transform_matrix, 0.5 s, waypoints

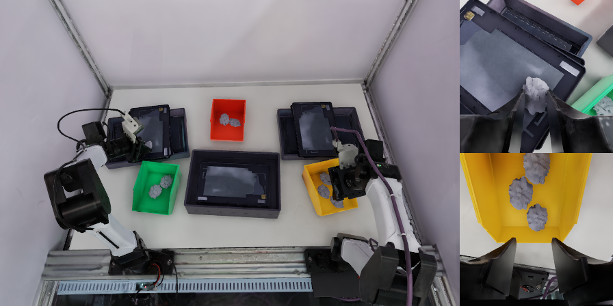R 188 -333 94, 36 8 -93, 23 -97 0, 51. L 388 329 87, 61 -62 -50, -74 -68 -6, 29. Camera -174 -1 953, 52 3 -85, -1 -100 -3
right matrix: 0.905 0.230 0.358 0.188 0.213 -0.973 0.085 -0.333 0.368 0.000 -0.930 0.094; gripper: 0.051
left matrix: 0.300 -0.735 0.608 0.388 -0.404 -0.675 -0.617 0.329 0.864 -0.060 -0.499 0.087; gripper: 0.029

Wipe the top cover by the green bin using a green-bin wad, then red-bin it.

right gripper: 0.052
left matrix: 0.329 -0.734 0.594 0.389 -0.359 -0.679 -0.640 0.325 0.873 -0.003 -0.487 0.098; gripper: 0.012
